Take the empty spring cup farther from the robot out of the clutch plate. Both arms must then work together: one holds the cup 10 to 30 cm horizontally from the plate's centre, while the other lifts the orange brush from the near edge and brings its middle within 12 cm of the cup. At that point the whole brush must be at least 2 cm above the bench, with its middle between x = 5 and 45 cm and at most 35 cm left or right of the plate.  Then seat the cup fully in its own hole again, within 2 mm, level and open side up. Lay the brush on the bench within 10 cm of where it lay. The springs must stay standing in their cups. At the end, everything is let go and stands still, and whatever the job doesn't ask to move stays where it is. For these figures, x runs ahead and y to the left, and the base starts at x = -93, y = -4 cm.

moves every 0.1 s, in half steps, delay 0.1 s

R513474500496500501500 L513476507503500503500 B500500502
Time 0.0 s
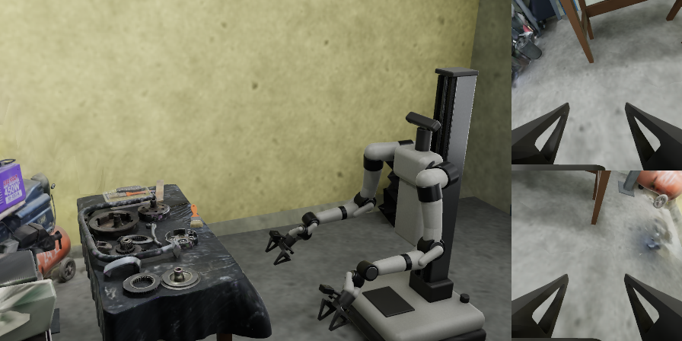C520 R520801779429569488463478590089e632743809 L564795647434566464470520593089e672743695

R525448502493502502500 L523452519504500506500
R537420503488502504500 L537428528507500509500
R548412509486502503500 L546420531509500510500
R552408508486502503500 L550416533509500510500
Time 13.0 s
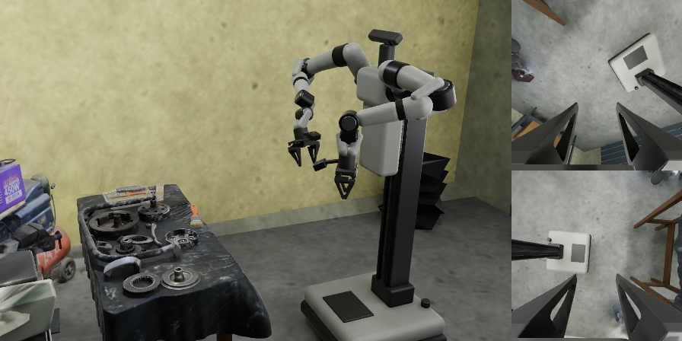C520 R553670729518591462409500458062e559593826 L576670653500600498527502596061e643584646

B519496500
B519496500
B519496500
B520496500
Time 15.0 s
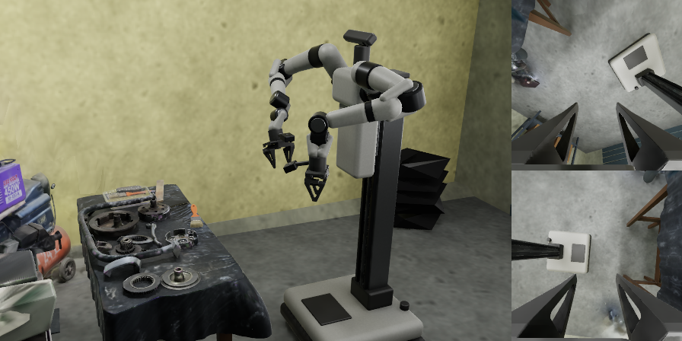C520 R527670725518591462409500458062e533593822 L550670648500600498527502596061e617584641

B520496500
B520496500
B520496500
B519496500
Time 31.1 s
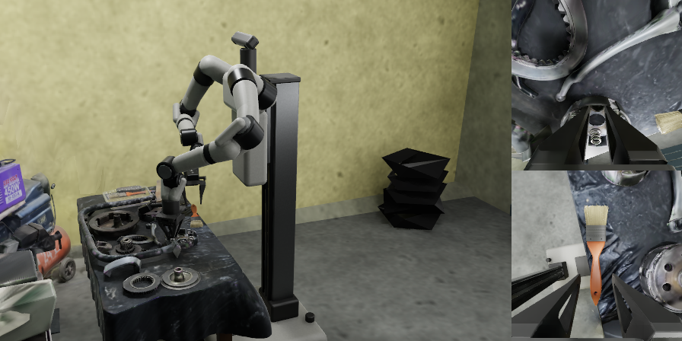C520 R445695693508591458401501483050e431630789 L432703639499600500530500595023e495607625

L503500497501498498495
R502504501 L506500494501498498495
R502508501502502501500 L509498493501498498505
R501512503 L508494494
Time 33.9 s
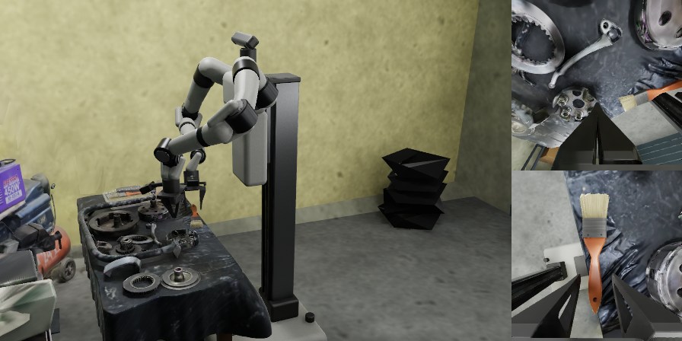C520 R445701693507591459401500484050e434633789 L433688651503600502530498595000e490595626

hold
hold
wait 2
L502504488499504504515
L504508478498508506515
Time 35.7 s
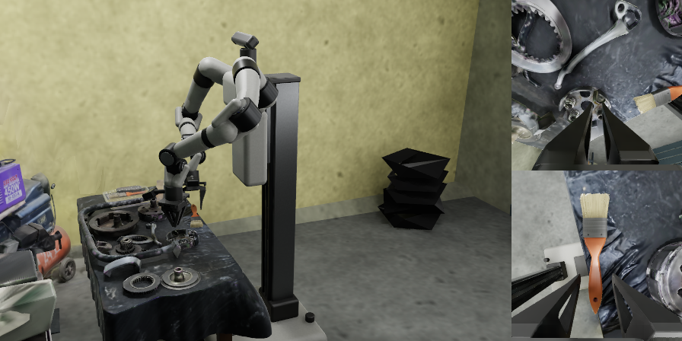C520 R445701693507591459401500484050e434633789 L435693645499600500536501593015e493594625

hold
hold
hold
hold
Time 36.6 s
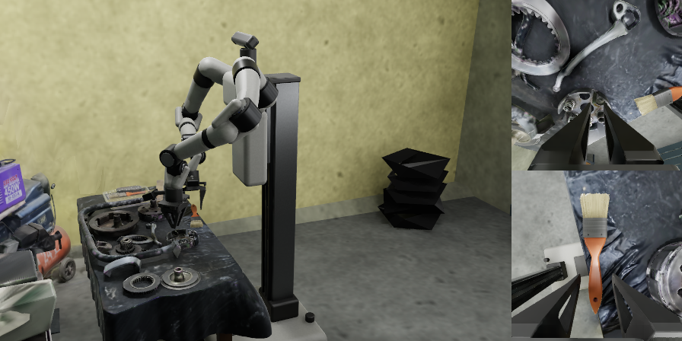C520 R445701693507591459401500484050e434633789 L435694644498600501537500593020e493594625

L503512497
L503514497
L503508499
hold
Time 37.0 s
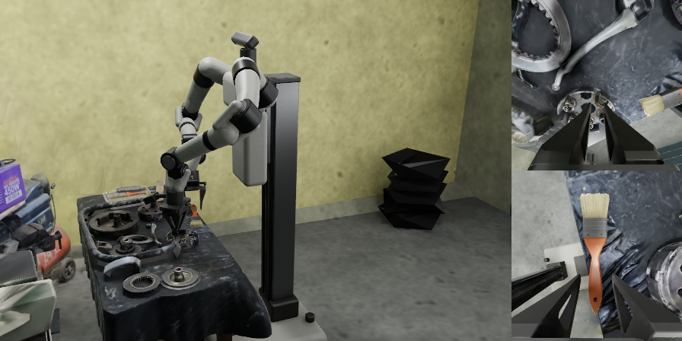C520 R445701693507591459401500484050e434633789 L436696643499600500536500593020e493595625

hold
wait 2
L502504501
L502510501
L502512501500500500496
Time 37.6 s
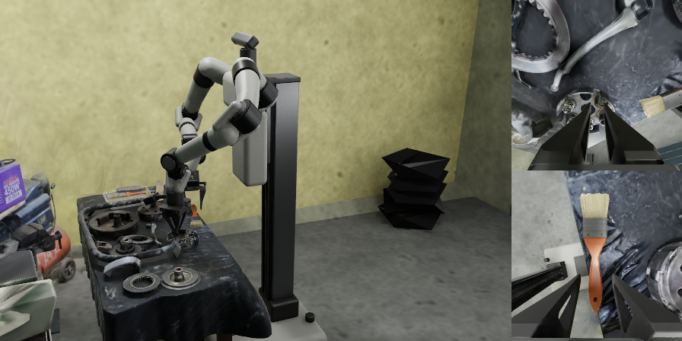C520 R445701693507591459401500484050e434633789 L436697643499600500536500593020e493595625

L502512501
L500510500
L502510501
L499504502
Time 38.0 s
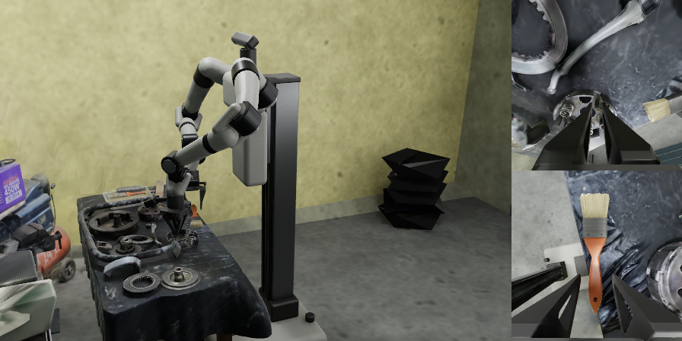C520 R445701693507591459401500484050e434633789 L436700643499600500536501593016e493597626

hold
hold
hold
L501500503500500500495
L501500503500500500495
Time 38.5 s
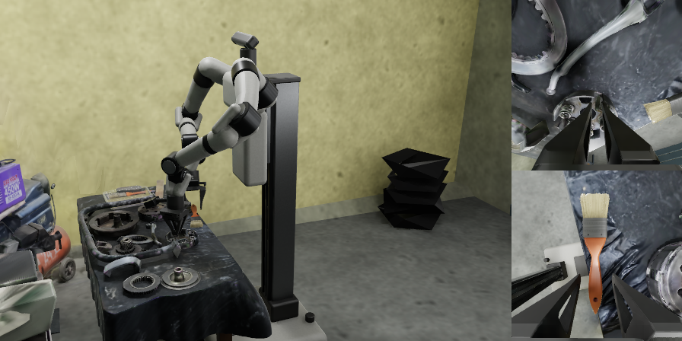C520 R445701693507591459401500484050e434633789 L436700643499600500536500593015e492597626

L500498500500500500494
L500498500500500500495
L500498500500500500495
hold
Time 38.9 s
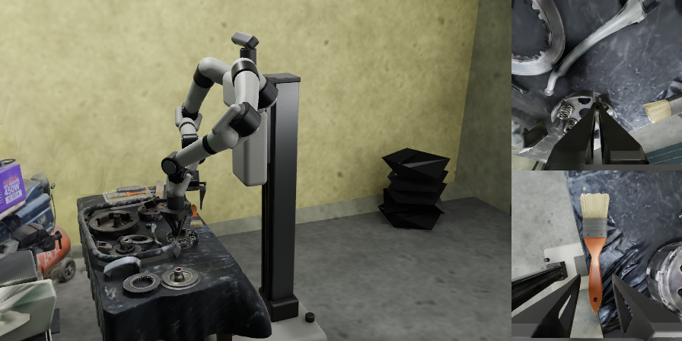C520 R445701693507591459401500484050e434633789 L436700643499600500536500593005e492597626

hold
hold
L500498500500500500506
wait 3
L503498497
L505496493
L504494495
L504490495
L503484497
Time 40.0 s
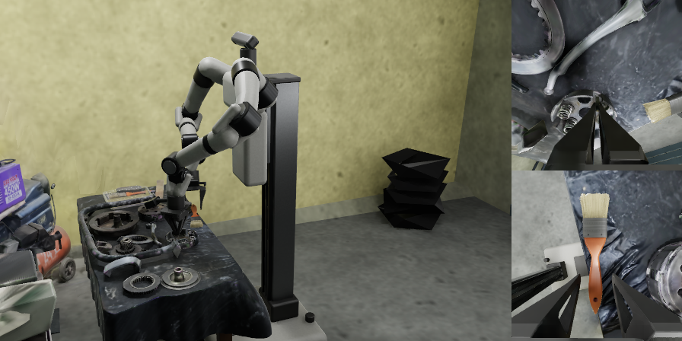C520 R445701693507591459401500484050e434633789 L436700643499600500536500593005e493596625

L501480498
L501466498
L500454500
L484462515487496502500
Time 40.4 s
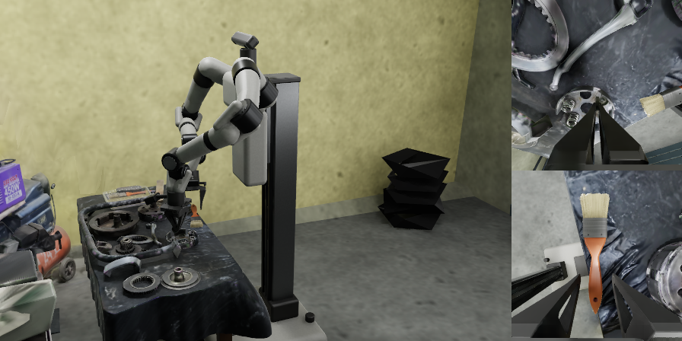C520 R445701693507591459401500484050e434633789 L436696643498600501537500593005e492594626

L470476530475494506500
L458490551473496510500
L443480535466498513500e314332675
L414460497460498522500e349364667
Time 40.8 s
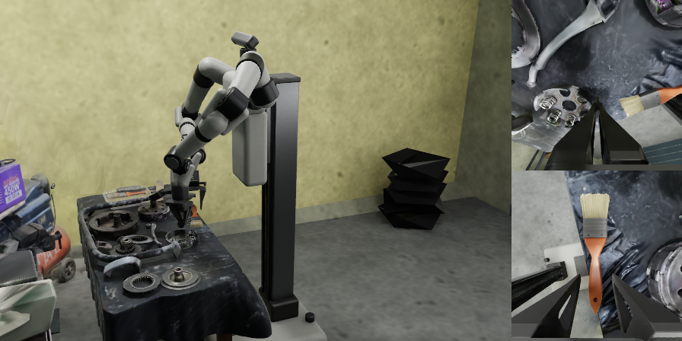C520 R445701693507591459401500484050e434633789 L438697656502600494532505595005e478582637

L411464481458500523500e376402668
L427476491466502518500e429458621
L451494523487504506500
L481508519495502502500
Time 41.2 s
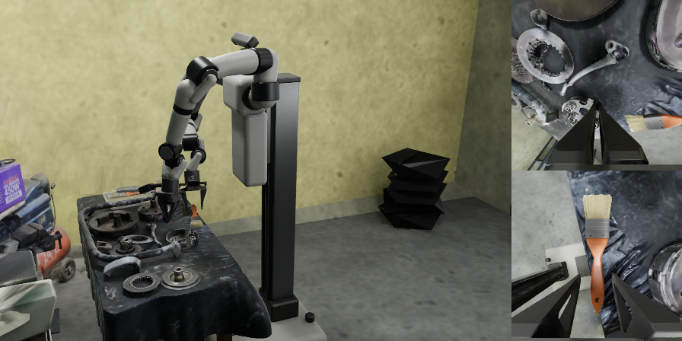C520 R447701693508591459401502484050e434634789 L426692654492597476531526592005e461569658

R491502501e493558502 L502508501490498503500
Re493570502 L499506496490498503500
R504506501e492572499 L501516496492498504500
R504506506e490552498 L501524498495498502500e516532510
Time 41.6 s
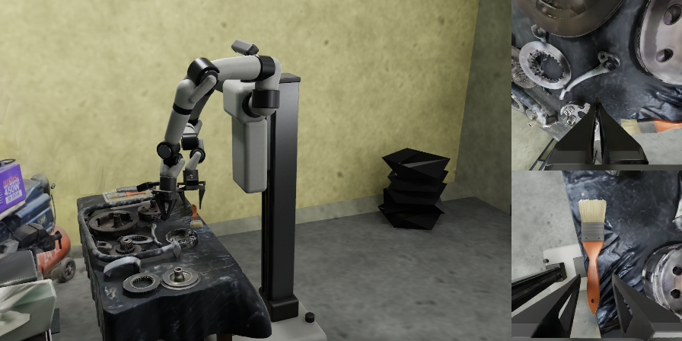C520 R446701692508591459401501484050e433642789 L425693657491596474532528591005e461571662

Re490532498 L501526496e507530505
R493494502 L499524496
R497488501 L501518496
R500486500 L501516496
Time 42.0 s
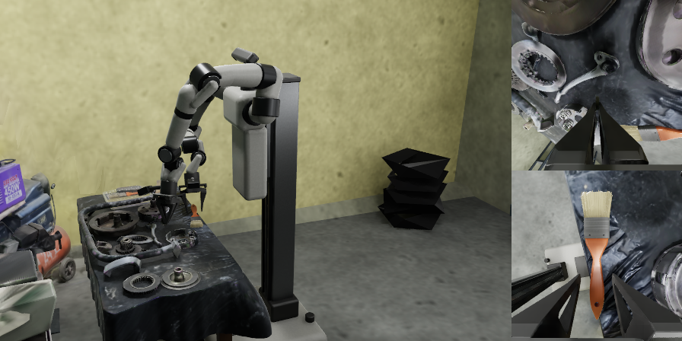C520 R446702693507591459401501484050e433647789 L425697657491596473531528591005e463575663

R500488500e497520497 L501512496e504514501
R505498498 L499508497
L503504497
hold
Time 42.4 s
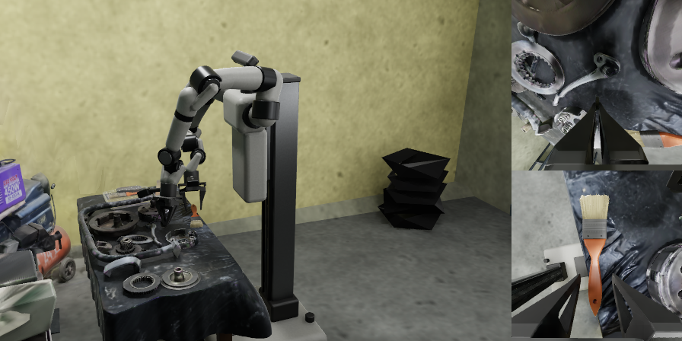C520 R445701693507591459401500484050e432649789 L425698656490596473531529591005e463577663

R502496501
hold
hold
hold
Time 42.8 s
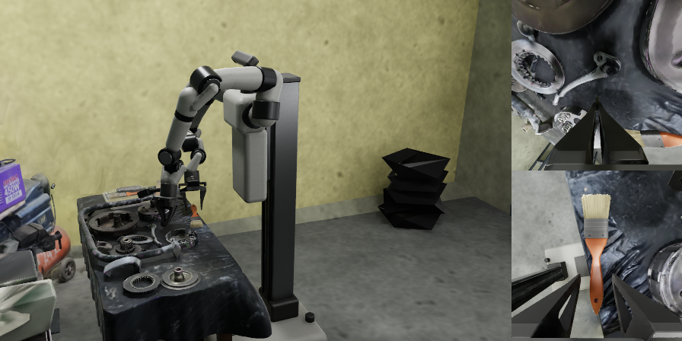C520 R446701693507591459401501484050e432649789 L425698656491596472531529591005e463577663

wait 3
L500506500
L500510500
L500512500
L499514502
L496510499
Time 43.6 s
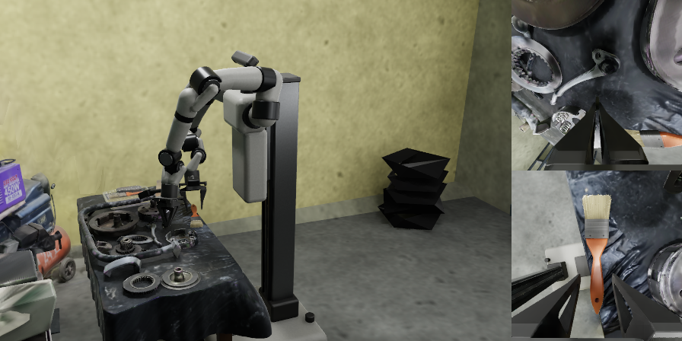C520 R446701693508591459401501484050e432650789 L426699656492596473530528591005e463577663

L496508499
L497508501
R499506496e500496500 L497510501e495508496
R501506498e500486500 L500510500e490506492
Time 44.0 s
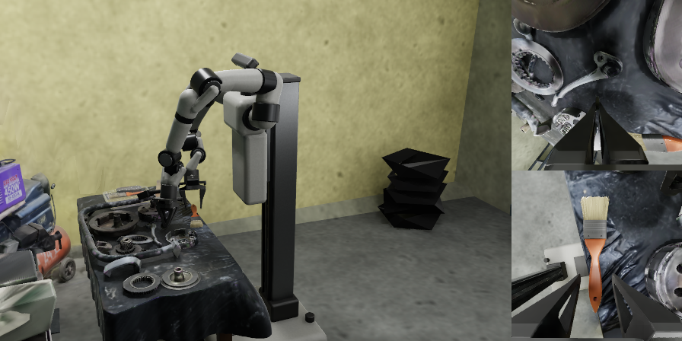C520 R446700693507591459401501484050e432651789 L425700656491596472530529591005e463578663

R496500501e506488502 L499508502e490504492
R496498501e509492503 L499508502e490504492
Re508492503 L501510503e490504492
Re508492503 L499510502e490504492
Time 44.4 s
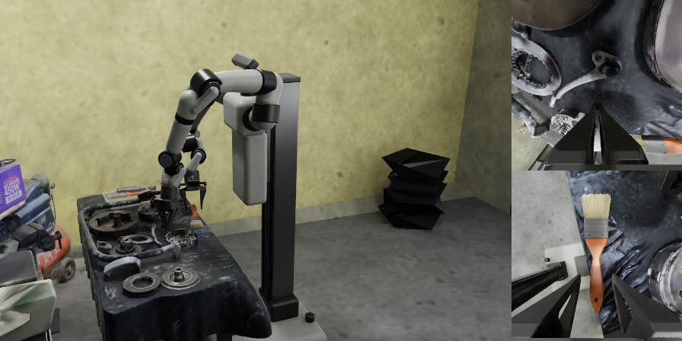C520 R446701693507591459401501484050e431651789 L425701656491596472531529591005e463579663

Re509494503 L499508502e490504492
Re509516499 L496506499e498506499
Re509516499 L498508499e496508499
R504504499 L497508501
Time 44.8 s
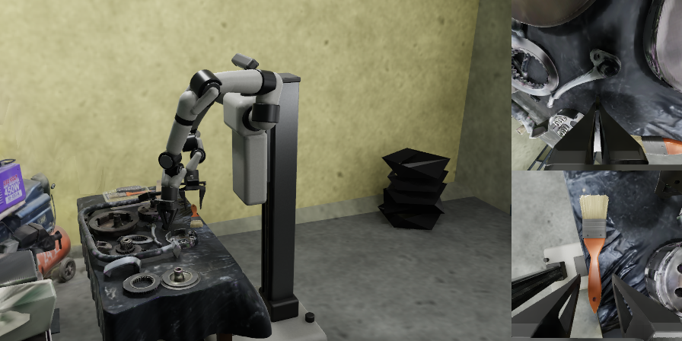C520 R445700693506591459401500485050e432651789 L426701656492596473530529591005e463580663

R504502499 L500500500500500500500
R504502499
R504502499
hold
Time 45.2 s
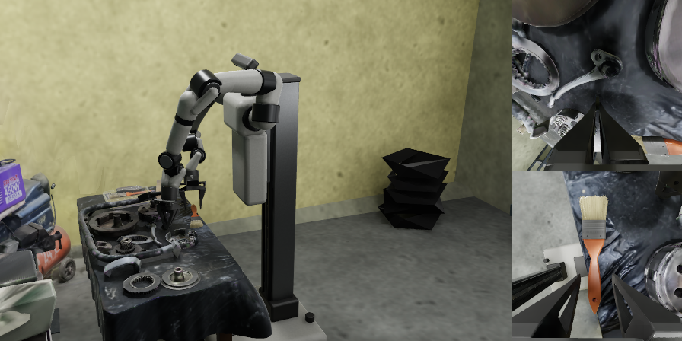C520 R445701693507591459401501484050e432652789 L425701656491596472530529591005e463580663

hold
hold
hold
L498502499500500500540
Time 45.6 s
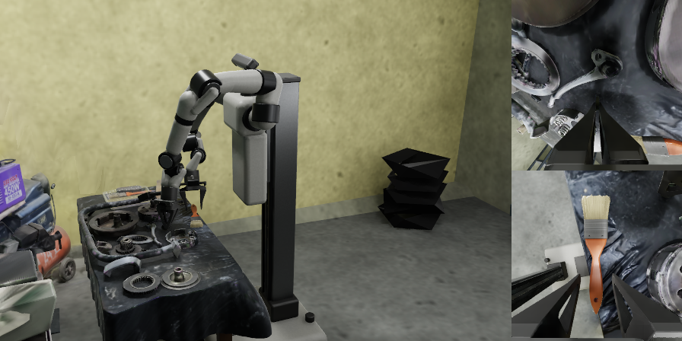C520 R446701693507591459401501484050e432652789 L425701656491596472530529591005e463580663

L499502502500500500540
L499502502500500500537
L499502502500500500518
L499502502500500500507
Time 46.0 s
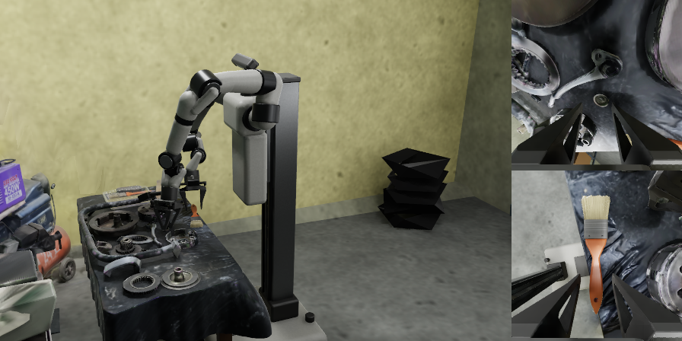C520 R446701693507591459401501484050e432652789 L426701656492596472530529591049e463579663

hold
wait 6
L499494502511500498500
L499486504521500495500
L494488498525500494500e533500456
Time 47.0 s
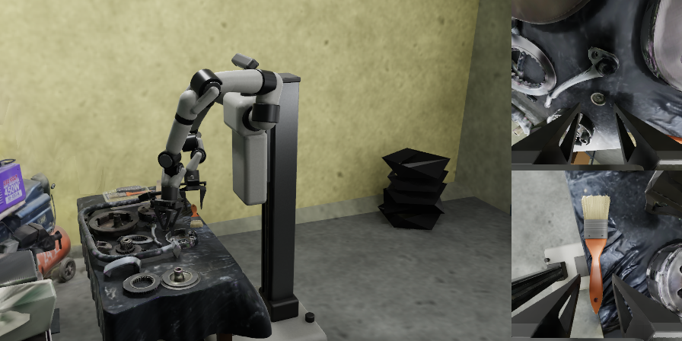C520 R446701693507591459401501484050e432652789 L427700657495598480531521593053e464579661

L491494501525500496500e530512445
L501506498525498494495
L508514496525498490495
L500510500515500495492e510518472
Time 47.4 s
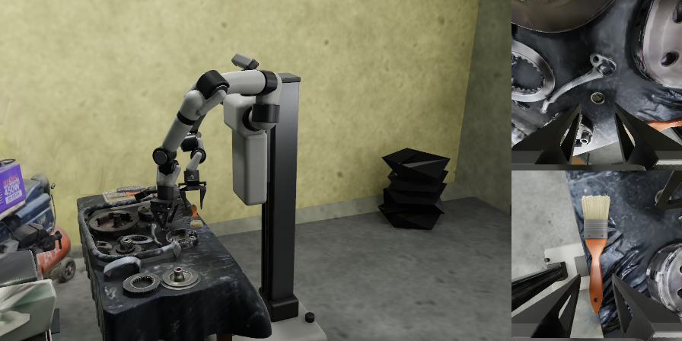C520 R446701693507591459401501484050e432652789 L425699657498600495531505595050e469579655

L499506502504502499495e508514477
L505506498
L506506496
L502506494
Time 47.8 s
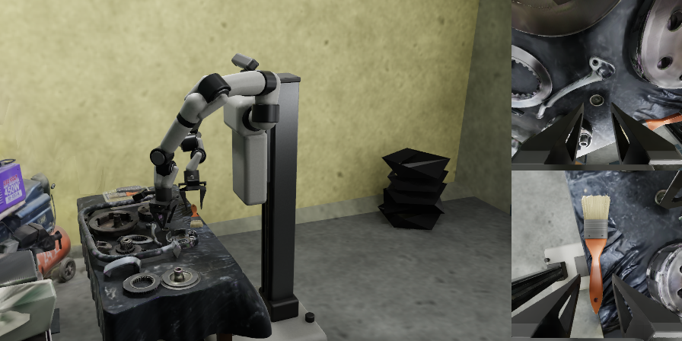C520 R446701693507591459401501484050e432652789 L424699658499600500530500595043e470581652

L502506494
L501504496
hold
hold
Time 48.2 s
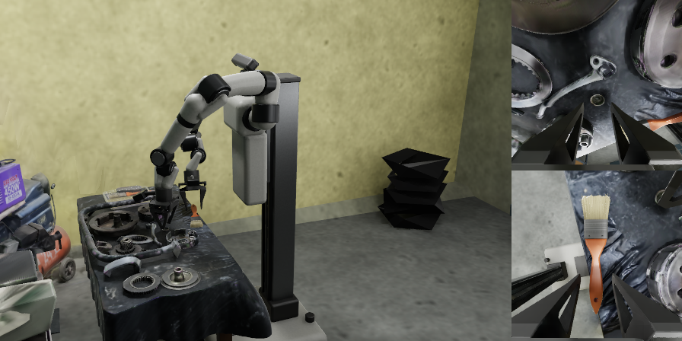C520 R446701693507591459401501484050e432652789 L424699657499600499531501595043e470581652

hold
L502508501500500500495
L506512502500500500495
L506512502e508520477
L503512503e509522474
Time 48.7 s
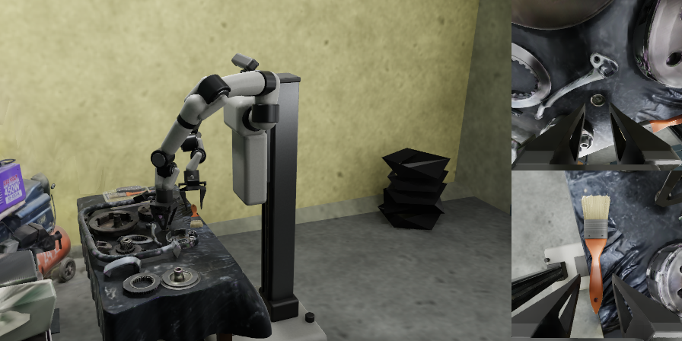C520 R446701693507591459401501484050e432652789 L425701657499600498531502595038e470582651

L501514503
L503512503
L499508502
L497504503
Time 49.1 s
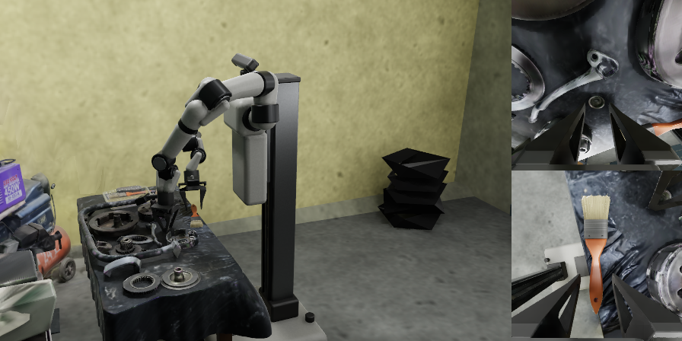C520 R446701693507591459401501484050e432652789 L426703657499600499531501595038e470585648

L497502503e503510491
L496500501e503508491
hold
hold
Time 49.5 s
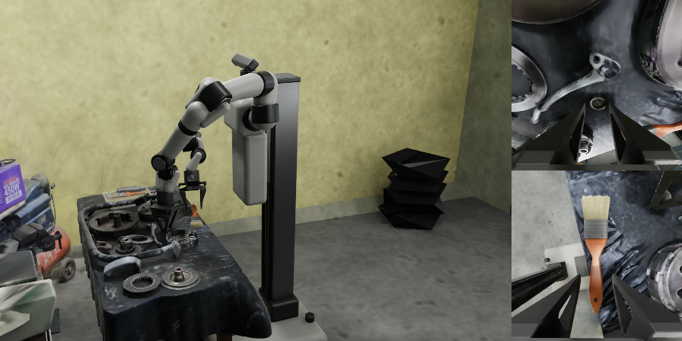C520 R446701693507591459401501484050e432652789 L425703657499600499531502595038e471586647

hold
L499502504
L495500507
L496500505
L497502503
L499502504
L499502504
L499502504
L499502504
hold
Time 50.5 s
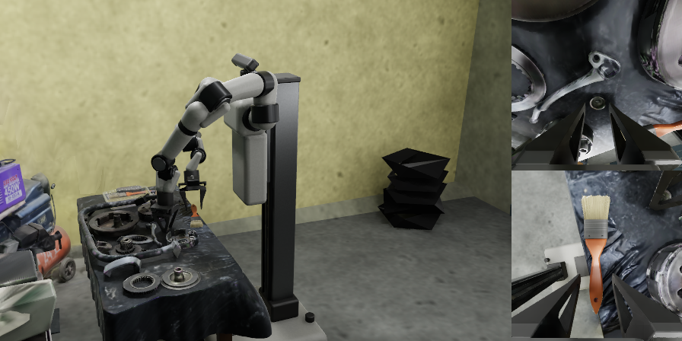C520 R446701693507591459401501484050e432652789 L425703657499600499531501595038e471586647

hold
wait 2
L497500501500498500495
L493500502500500500495
L493502502
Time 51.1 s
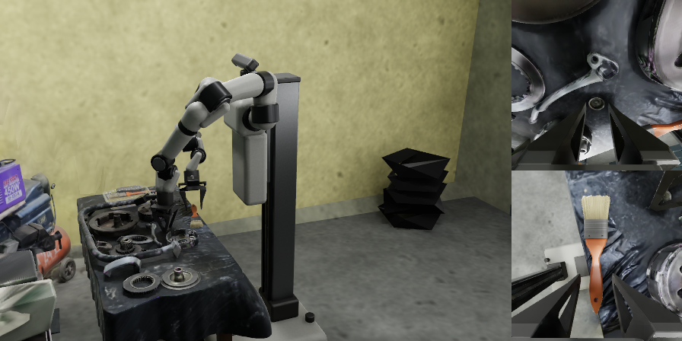C520 R446701693507591459401501484050e432652789 L425703658499600499530501595033e471586647

L496502501
hold
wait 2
R499508502 L501502498500500500495
R501514503 L501502498500500500495
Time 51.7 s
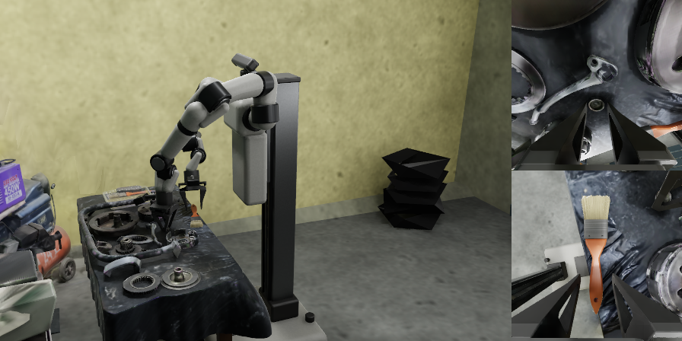C520 R445701693507591459401501484050e432652789 L425703658499600499531501595031e470586648

R499514504 L501502498500500500491
R497514503 L500502500500500500491
R494514504e489484502 L500502500500500500491
R496512505e489482502 L500502500500500500491
